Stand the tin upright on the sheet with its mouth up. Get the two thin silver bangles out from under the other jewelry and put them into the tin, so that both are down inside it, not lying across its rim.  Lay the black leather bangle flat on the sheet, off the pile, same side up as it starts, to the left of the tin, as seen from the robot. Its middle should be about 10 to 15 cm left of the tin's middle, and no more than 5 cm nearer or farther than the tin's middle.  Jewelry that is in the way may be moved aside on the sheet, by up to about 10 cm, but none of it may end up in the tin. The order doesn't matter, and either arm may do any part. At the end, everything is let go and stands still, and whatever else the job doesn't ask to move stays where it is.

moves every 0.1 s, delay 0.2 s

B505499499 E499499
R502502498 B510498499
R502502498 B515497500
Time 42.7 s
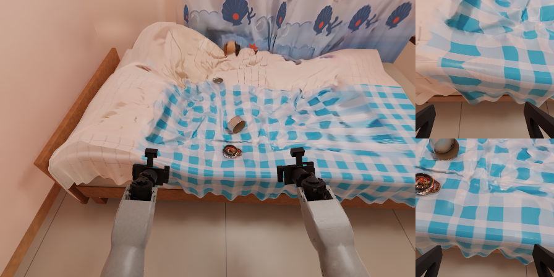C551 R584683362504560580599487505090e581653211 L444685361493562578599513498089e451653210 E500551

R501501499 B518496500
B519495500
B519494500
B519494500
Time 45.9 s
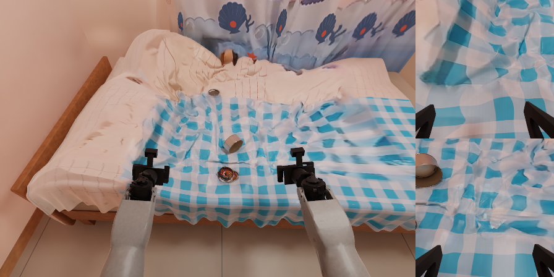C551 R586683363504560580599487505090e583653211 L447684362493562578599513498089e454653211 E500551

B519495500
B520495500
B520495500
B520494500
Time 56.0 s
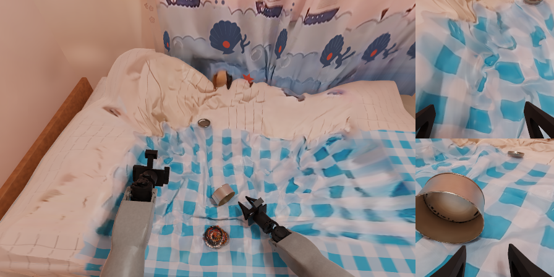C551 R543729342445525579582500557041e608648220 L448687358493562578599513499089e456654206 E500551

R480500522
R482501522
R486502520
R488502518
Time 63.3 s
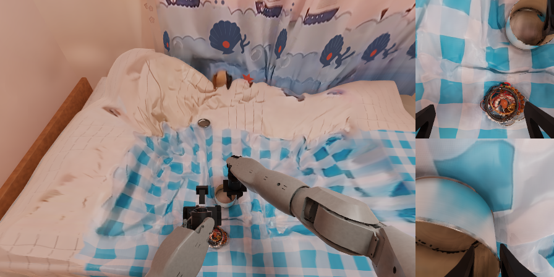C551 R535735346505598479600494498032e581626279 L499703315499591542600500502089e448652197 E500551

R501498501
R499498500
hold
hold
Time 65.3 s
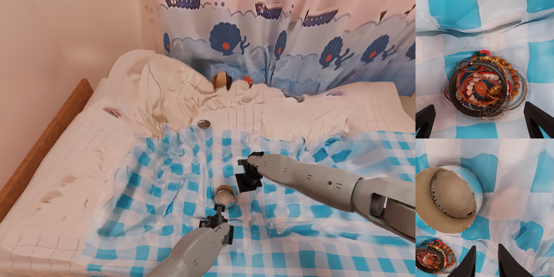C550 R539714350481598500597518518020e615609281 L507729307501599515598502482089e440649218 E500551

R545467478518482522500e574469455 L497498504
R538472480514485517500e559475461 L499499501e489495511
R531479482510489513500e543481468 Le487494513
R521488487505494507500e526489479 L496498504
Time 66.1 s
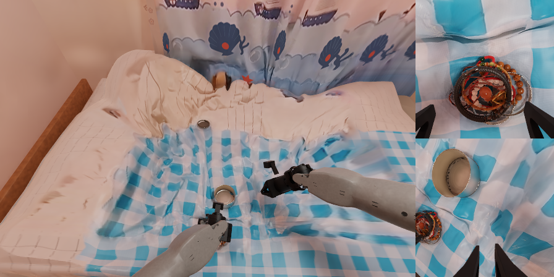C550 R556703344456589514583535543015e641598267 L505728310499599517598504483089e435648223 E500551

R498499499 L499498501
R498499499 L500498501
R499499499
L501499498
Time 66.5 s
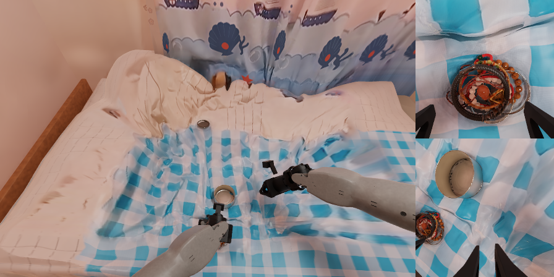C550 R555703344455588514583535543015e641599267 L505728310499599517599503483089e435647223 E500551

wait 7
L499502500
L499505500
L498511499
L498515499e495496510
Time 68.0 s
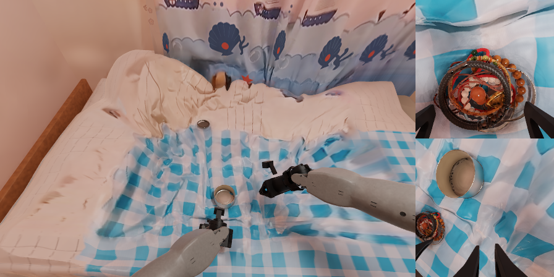C550 R554703344455588514583536543015e641599267 L505736307499599516599503483089e434647225 E500551

L501504502
L501503501e497496509
L501500502500500500495e496496509
R499498500 L500497504500500500495
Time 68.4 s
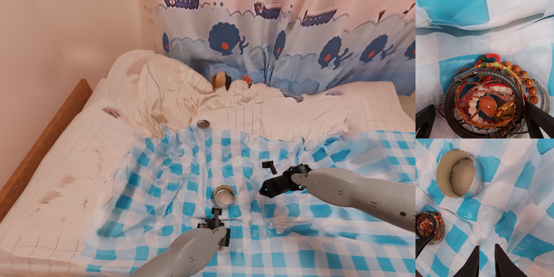C550 R554703344455588514583536543015e641599267 L504738308499599516599504484089e433646227 E500551

L497497505501499500492
L498498503501499500492
L499498502500500500492
L500498501500500500492
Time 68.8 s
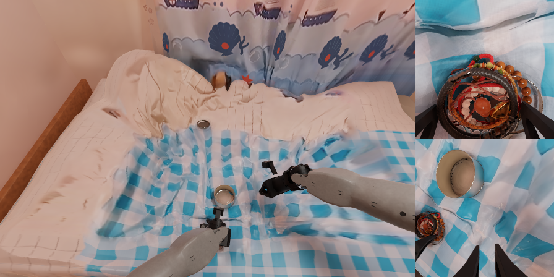C550 R554703344455588514583536543015e641599267 L505738308500599516599503484080e433646228 E500551

L500498500500500500492
L500498501500500500495
L500498500500500500495
L501498500500500500506
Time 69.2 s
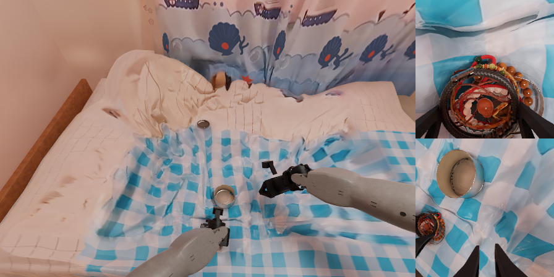C550 R554703344455588514583536543015e641599267 L505738308500599516599503484075e433646228 E500551

hold
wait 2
L500492500
L500485500
L500475502
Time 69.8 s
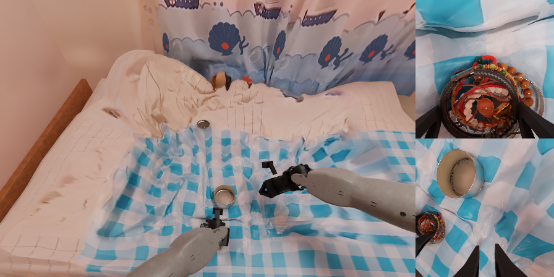C550 R554703344455588514583536543015e641599267 L504738309499599516599504484075e433646228 E500551

L499470502
L491474514503501499500e481491510
L484478528506501498500e475487518
L473481545509500497500
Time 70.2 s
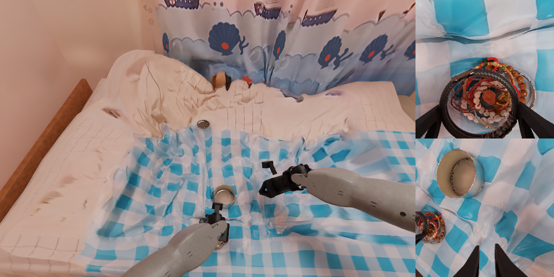C550 R554703344455588514583536543015e641599267 L504729311499599517599504484075e430645229 E500551

L466480558510498497500
L469483553509499498500
L474487544508500498500
L482491529505500498500
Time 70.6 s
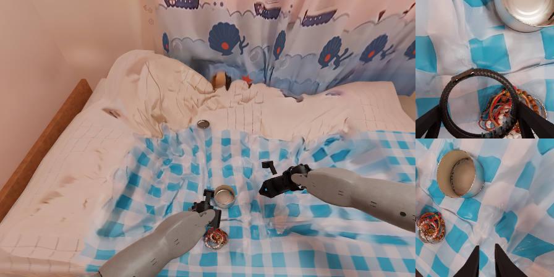C550 R554703344455588514583536543015e641599267 L493722329504596528599501484075e421640236 E500551

L489494518503500499500
L496497508e493492509
L500498503e495494507
L501498501
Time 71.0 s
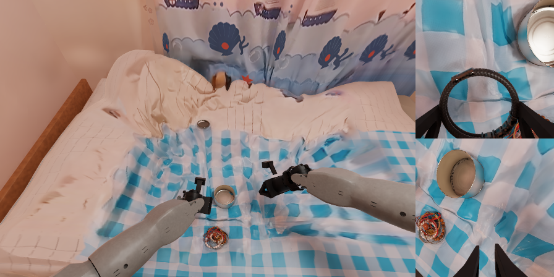C550 R554703344455588514583536543015e641599267 L488720337505594533599500484075e417637240 E500551

L499497502
L500498502
L500498501
hold
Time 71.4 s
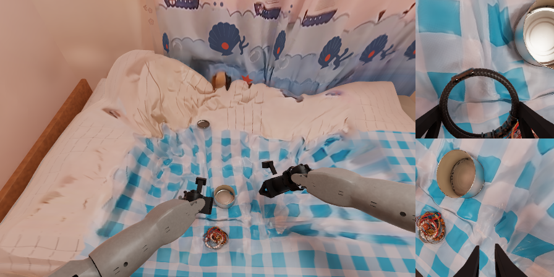C550 R554703344455588514583536543015e641599267 L489720336506594533599500483075e416637241 E500551

hold
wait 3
L499503506
L498508513501500501500
L495515524501499503500
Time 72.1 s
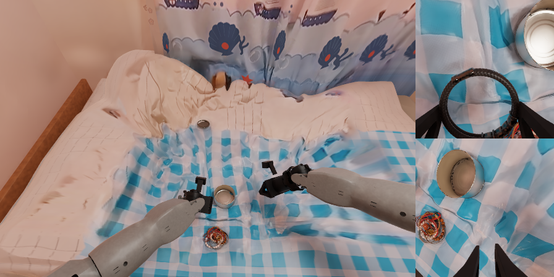C550 R554703344455588514583536543015e641599267 L488720337506594533599499483075e417637243 E500551

L497519530501500503500
L500519529501500503500
L499518527502500503500
L501518516
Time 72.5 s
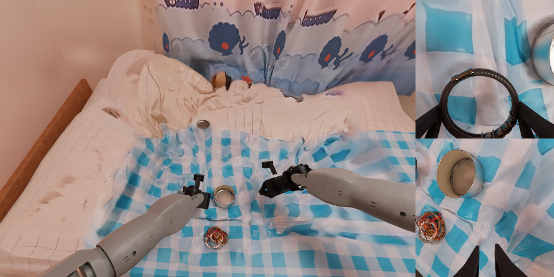C550 R554703344455588514583536543015e641599267 L485728347502594535599504484075e422636248 E500551

L502520506
L502514500e507497507
L502510498e503497506
L502504499
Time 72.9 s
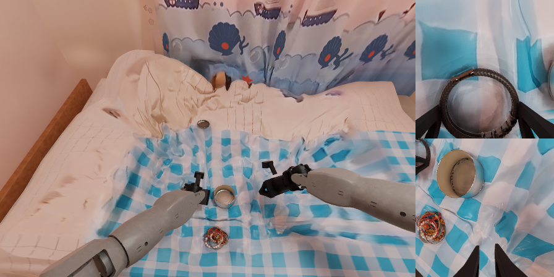C550 R554703344455588514583536543015e641599267 L485734352500593536599506484075e427636253 E500551

L500503500
L500503499500500500514
L500502499
L499501499500500500509
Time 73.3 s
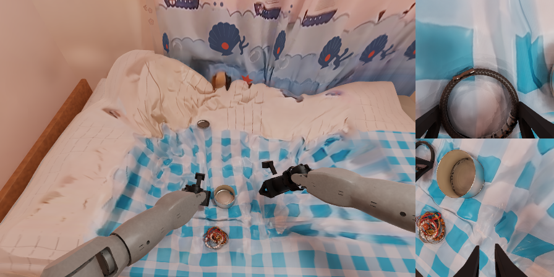C550 R554703344455588514583536543015e641599267 L485736352501593536599505484079e428636254 E500551

hold
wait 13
L501490500
L500482500
L503470497
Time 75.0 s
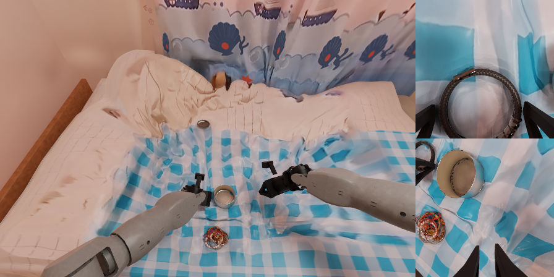C550 R554703344455588514583536543015e641599267 L485736352501593536599506484087e427636254 E500551

L502464496
L513473477494502499495
L525484460489503499495
L535493448487504498492
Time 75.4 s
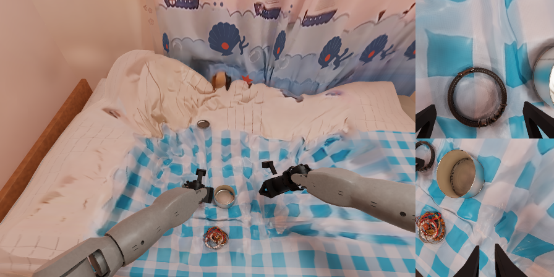C550 R554703344455588514583536543015e641599267 L487724350501594535599505484086e424636252 E500551

L544497441487505497492
L545496442487505497492e507505492
L543495443487505497492e506502497
L539495450488505498492
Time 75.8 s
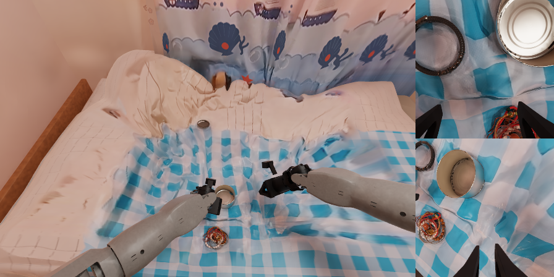C550 R554703344455588514583536543015e641599267 L500723332504598519598500479074e425638247 E500551

L534495458489504498492
L534509460493502498492e502490521
L528520465498501499492e505493517
L511519492501500501492
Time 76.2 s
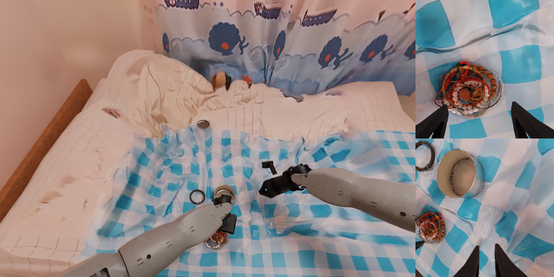C550 R554703344455588514583536543015e641599267 L518725306509600500596492474060e429639248 E500551

L501519504501499501492
L499513505501500501492e503494513
L498509502500500500492e499491515
L499501504500500500492
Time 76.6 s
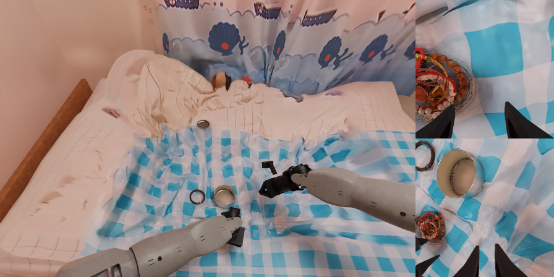C550 R554703344455588514583536543015e641599267 L521733303508600501596493474047e431638252 E500551

L498496509501499500492
L498496505501500500492
L499498501500500500492
L499498500500499500492
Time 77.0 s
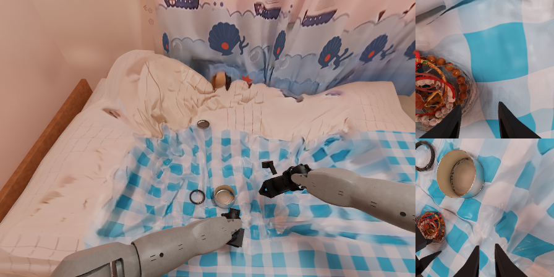C550 R554703344455588514583536543015e641599267 L522734304508600501596492473036e431637254 E500551

L499498501500500500492
L499499500500500500492
L499499500500500500492
hold
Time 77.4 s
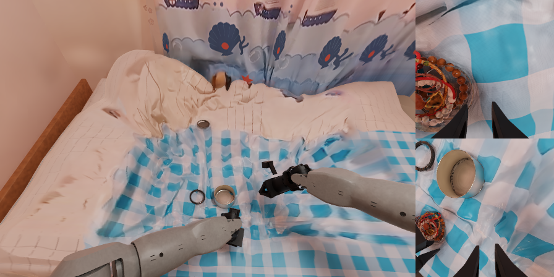C550 R554703344455588514583536543015e641599267 L522734304508600501596492474021e431637254 E500551

hold
hold
hold
hold
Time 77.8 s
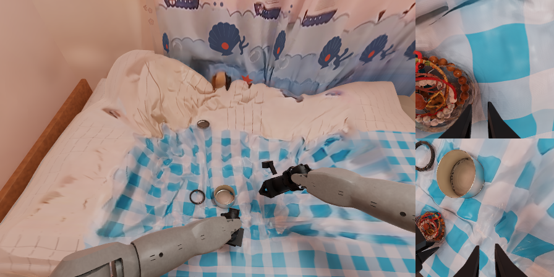C550 R554703344455588514583536543015e641599267 L521734304508600501596493474016e430637254 E500551

L499501501
L498503503
L498507504
L498509505e503493513
L499508504e503492515
L502504505
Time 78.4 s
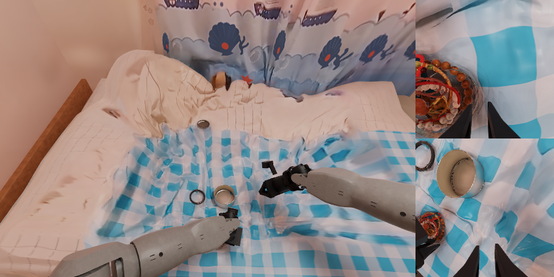C550 R554703344455588514583536543015e641599267 L520737305508600501596492474016e431637255 E500551

L502501507
L502501503
L501501502e502494509
Le501493511
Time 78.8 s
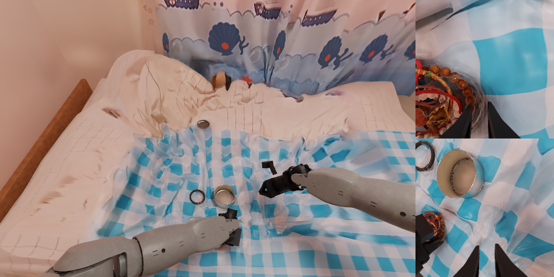C550 R554703344455588514583536543015e641599267 L520739305508600501596492474016e431635258 E500551

L501498503500500500494
L501498503500500500494
L501499500500500500492
L502499499500500500494
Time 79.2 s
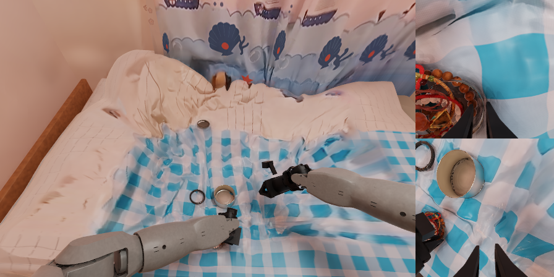C550 R554703344455588514583536543015e641599267 L520740306508600501596493474009e431634261 E500551

hold
hold
hold
hold
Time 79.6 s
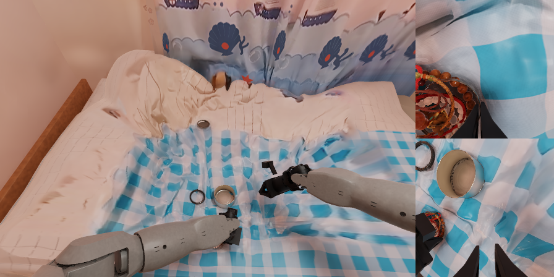C550 R554703344455588514583536543015e641599267 L520740306508600501596493473003e431634261 E500551

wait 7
L499496500500500495500
L499493500499500490500
L496488500499500482500
L489486503500499478500
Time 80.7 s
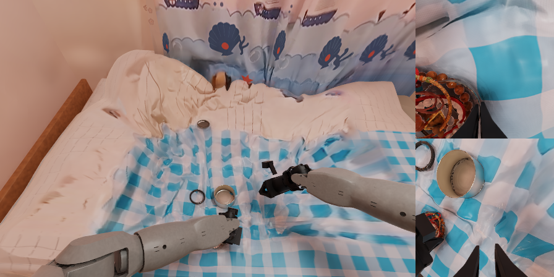C550 R554703344455588514583536543015e641599267 L522739306516599500595485474002e428633260 E500551

L484485505500499476500
L483486504500499477500
L485488503500499477500
L489488501500500476500
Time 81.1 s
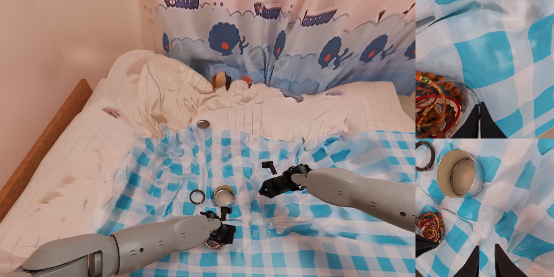C550 R554703344455588514583536543015e641599267 L521734306545589500586456474002e417630258 E500551

L497492501500500485500
L505495502500499495500e501504492
L518493501e510507495
L527492497
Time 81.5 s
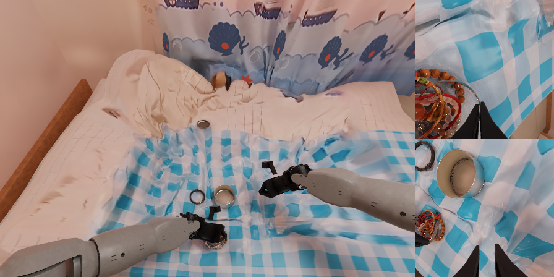C550 R554703344455588514583536543015e641599267 L517731306566575500572436475002e410627254 E500551

L526493495
L523492497
L510483501
L499475503
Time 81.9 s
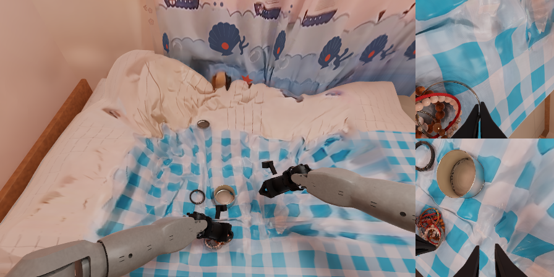C550 R554703344455588514583536543015e641599267 L525729307567574501572435475002e413630254 E500551

L491471506
L484476509
L487482509
L492486507e492496496
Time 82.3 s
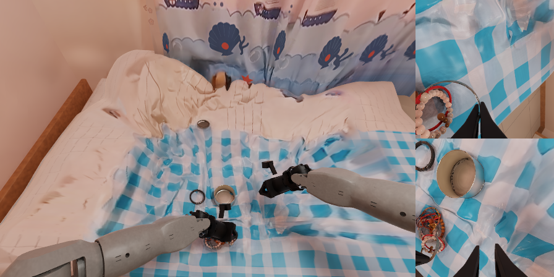C550 R554703344455588514583536543015e641599267 L526721306568574499571434475002e411628254 E500551

L497490503e497499496
L502493501
L501498496
L500499497
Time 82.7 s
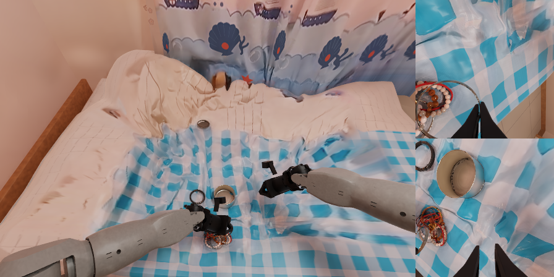C550 R554703344455588514583536543015e641599267 L523717310568574501572435475002e408627253 E500551

L500498499
L500498500
L500497500
L500498500
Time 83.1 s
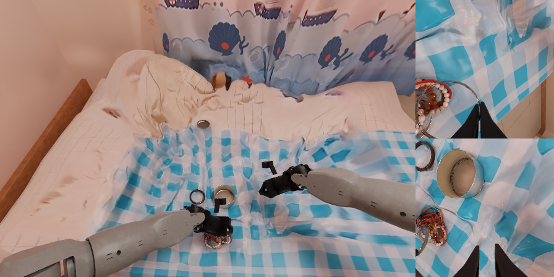C550 R554703344455588514583536543015e641599267 L523718309567574501572435475002e408627253 E500551

L500498499
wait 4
L500495512501498504500
L499492523501496509500
L502488544501494513500
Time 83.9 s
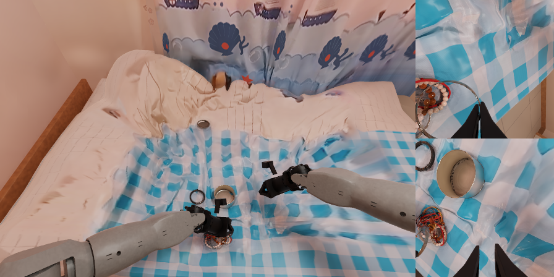C550 R554703344455588514583536543015e641599267 L523718308566575500572436475002e409627253 E500551

L506485561502493515500
L508489572503493514500
L506495572503493513500
L503501562502494511500
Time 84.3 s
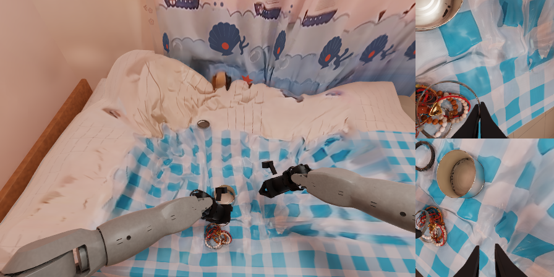C550 R554703344455588514583536543015e641599267 L521717324550587505586452481002e415627260 E500551

L504501554501495510500
L504499538500496507500
L504497526501498504500
L505495512
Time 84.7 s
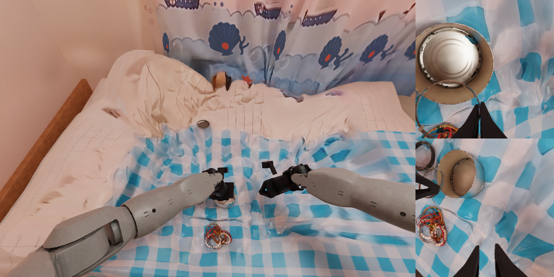C550 R554703344455588514583536543015e641599267 L521719346534593510594467487002e429626271 E500551

L500498506
L497499503
L498499503
L499498502
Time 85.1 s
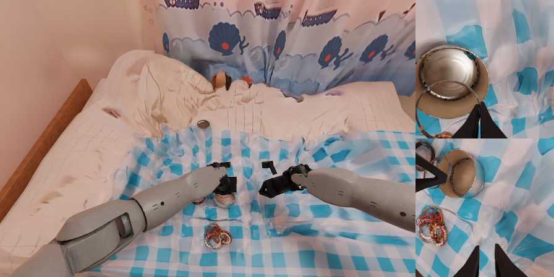C550 R554703344455588514583536543015e641599267 L523718351533594511594469488002e434626274 E500551

L499498502
L499498502
L499498502
L499498501
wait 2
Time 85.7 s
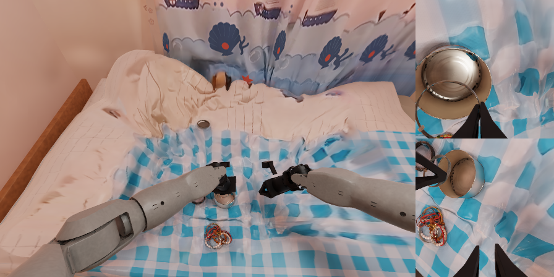C550 R554703344455588514583536543015e641599267 L523718351532594511594469488002e434625274 E500551

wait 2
L501505501
L502511501499499500500
L501521502
L505525500
L506525499
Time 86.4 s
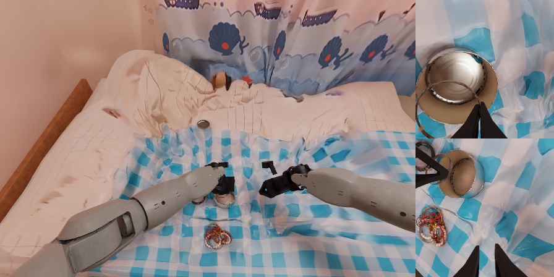C550 R554703344455588514583536543015e641599267 L521722352532594511594469490002e436626274 E500551

L504522499
L502519500
L501518499
L502513499
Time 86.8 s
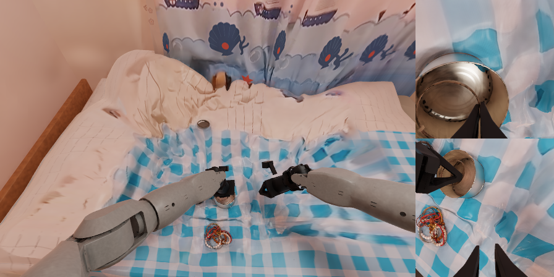C550 R554703344455588514583536543015e641599267 L522731353532594511594469489002e443627275 E500551

L503508499
L503503498500500500508
L502501498500500500508
L501500498500500500511e499495504
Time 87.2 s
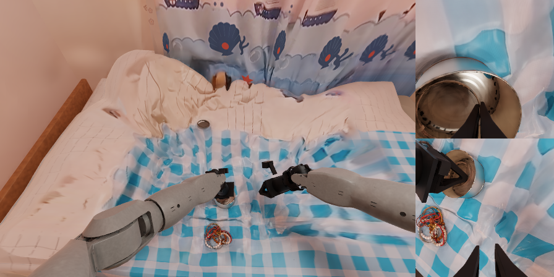C550 R554703344455588514583536543015e641599267 L523734353532594511594469489003e446627275 E500551

L501500498500500500506e499494505
hold
L502495505
L501497502
